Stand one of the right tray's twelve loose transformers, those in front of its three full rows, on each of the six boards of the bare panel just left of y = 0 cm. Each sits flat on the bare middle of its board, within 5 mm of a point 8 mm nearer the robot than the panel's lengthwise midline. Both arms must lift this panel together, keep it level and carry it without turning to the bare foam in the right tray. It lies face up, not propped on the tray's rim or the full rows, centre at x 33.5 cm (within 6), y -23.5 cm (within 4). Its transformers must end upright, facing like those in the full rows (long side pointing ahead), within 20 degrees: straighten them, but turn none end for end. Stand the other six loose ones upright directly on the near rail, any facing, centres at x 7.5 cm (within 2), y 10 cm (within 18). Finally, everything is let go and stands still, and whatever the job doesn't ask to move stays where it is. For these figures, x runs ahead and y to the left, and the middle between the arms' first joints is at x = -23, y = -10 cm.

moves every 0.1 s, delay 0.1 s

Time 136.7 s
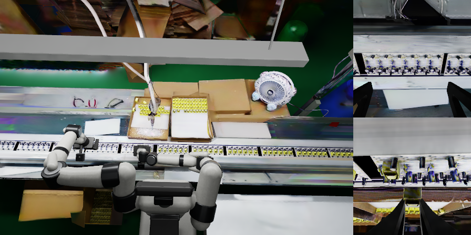C561 R453819369504582557400501506017e540756325 L375795358499600500400499502089e389698297

R494507499
R495501499
R495498500
R496498500
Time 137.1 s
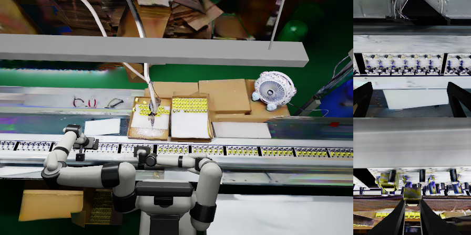C561 R453822369504582557400501506017e538757324 L375795358499600500400499502089e389698297

R496498500
R496498500
R497499500
hold
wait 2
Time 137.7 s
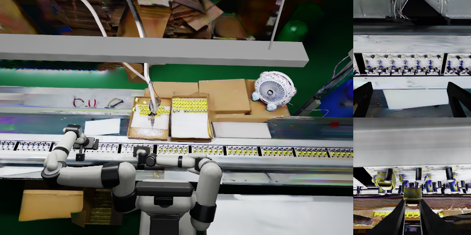C561 R452822369503582557400500505017e538757324 L375795358499600500400499502089e389698297

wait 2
R500500501
R499501502
R500502501
R500504501
R500504501
R501506501
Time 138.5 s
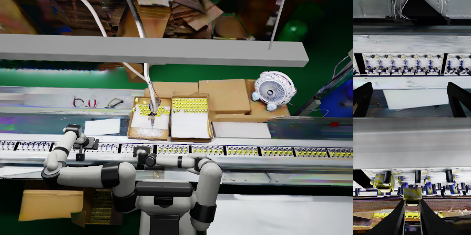C561 R452823369503582557400500505017e538757324 L375795358499600500400499502089e389698297

R500506501
R500507500
R500508500
R499505500
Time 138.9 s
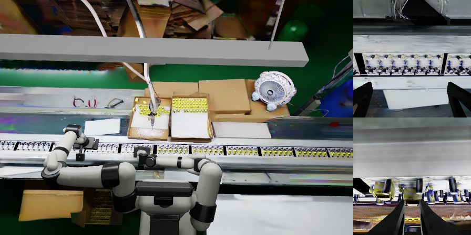C561 R452826369503582557400500505017e537758324 L375795358499600500400499502089e389698297

hold
hold
hold
hold
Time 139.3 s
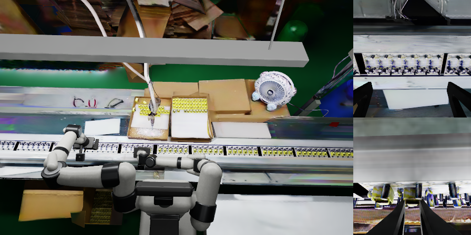C561 R452827369503582557400500505017e537759323 L375795358499600500400499502089e389698297

hold
R500499500501500500514
R500499500501500500512
R501500500500500500510
hold
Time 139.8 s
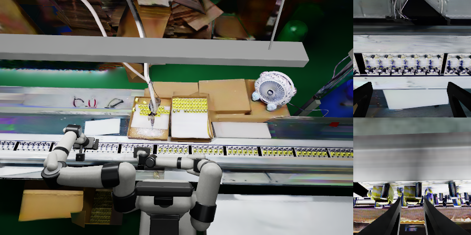C561 R451827369503582558400500505027e537759323 L375795358499600500400499502089e389698297

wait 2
R500495500
R500490500
R501481501
R506477504
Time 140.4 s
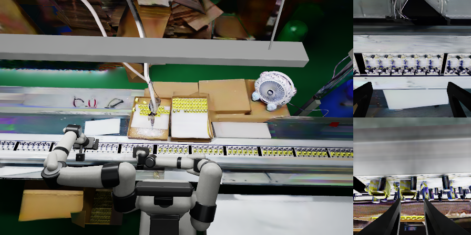C561 R450824369501581558400498505028e538758324 L375795358499600500400499502089e389698297

R523477514
R539478524
R556481533
R561483533
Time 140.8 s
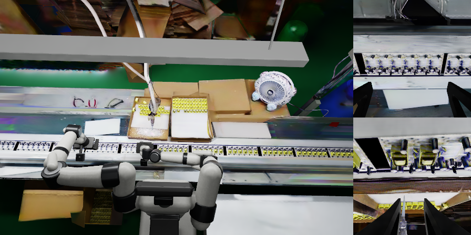C561 R459814375501582558400498505028e547752326 L375795358499600500400499502089e389698297

R563486535
R563490536
R562494537
R560496538
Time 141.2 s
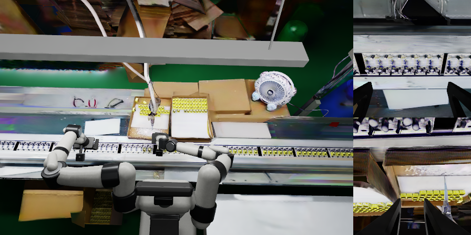C561 R483809388502582558400499505028e563741327 L375795358499600500400499502089e389698297

R549498547501503497500
R541501556502505495500
R528501560502504496500
R517498560502503497500
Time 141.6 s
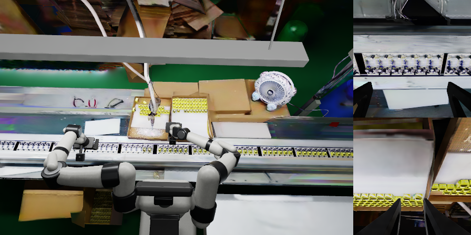C561 R503809408508580559401503510028e566735328 L375795358499600500400499502089e389698297

R514498558503503497500
R512499554503503498500
R506504544
R502507538
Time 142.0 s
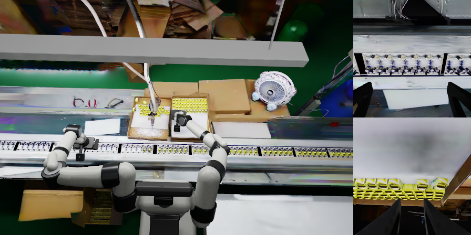C561 R512810431515578561401506516028e554735335 L375795358499600500400499502089e389698297

R496509526
R493510516
R491509506
R492509501500499500500
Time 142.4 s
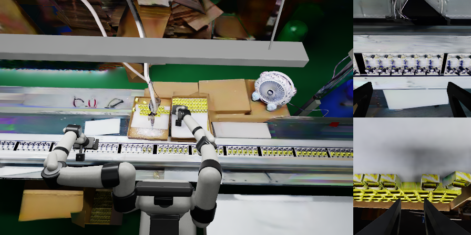C561 R514814442515578561401506516028e539734340 L375795358499600500400499502089e389698297

R496507500
R498508499501500500500
R499505499
R499502500
